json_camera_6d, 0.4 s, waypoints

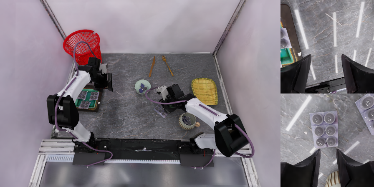R 169 93 966, -31 13 94, 73 -60 33, 34. L -211 -26 978, 27 21 94, 96 -5 -26, 62. Camera 956, -4 -49 -87
{"right": {"position": [0.169, 0.093, 0.966], "rotation": [-0.605, -0.791, -0.096, 0.732, -0.599, 0.325], "gripper": 0.034}, "left": {"position": [-0.211, -0.026, 0.978], "rotation": [0.003, -0.977, 0.215, 0.964, -0.055, -0.261], "gripper": 0.062}}

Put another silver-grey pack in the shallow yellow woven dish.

{"right": {"position": [0.148, 0.086, 0.979], "rotation": [-0.629, -0.751, -0.198, 0.675, -0.655, 0.341], "gripper": 0.033}, "left": {"position": [-0.071, -0.063, 0.954], "rotation": [-0.188, -0.921, 0.341, 0.846, -0.329, -0.421], "gripper": 0.062}}
